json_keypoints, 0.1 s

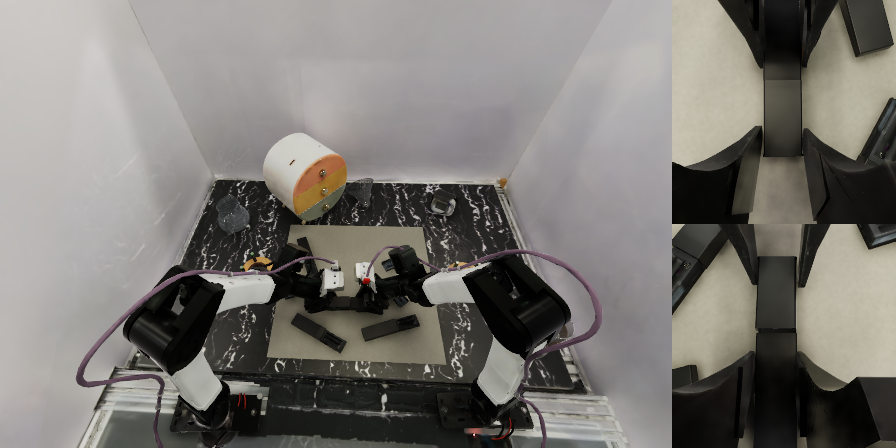R 264 -35 24, 0 88 -47, 100 0 0, 34. L 264 36 35, 1 -82 -58, -100 0 -1, 33. Camera -81 8 817, 62 2 -78, -1 -100 -3
{"right": {"points": [264.9, -140.7, 80.4, 237.4, -35.0, 23.9, 291.3, -34.7, 23.8]}, "left": {"points": [263.1, 134.6, 103.8, 237.2, 36.5, 34.4, 290.6, 36.5, 35.1]}}

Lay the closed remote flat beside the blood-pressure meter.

{"right": {"points": [264.9, -140.7, 80.4, 245.3, -34.9, 23.9, 283.4, -34.8, 23.8]}, "left": {"points": [264.2, 132.7, 98.9, 246.1, 34.8, 29.2, 284.2, 34.9, 29.6]}}
